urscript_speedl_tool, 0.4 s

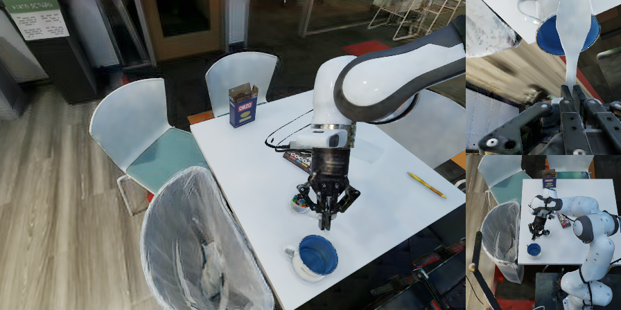R 212 475 213, -3 74 -67, 100 -4 -9, 8. Camera 672, 1 76 65, 100 -2 0

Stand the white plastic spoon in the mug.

speedl(in_tool([-0.067, 0.019, 0.076, -0.42, -0.25, -0.49]), a=5)
rq_move(255)
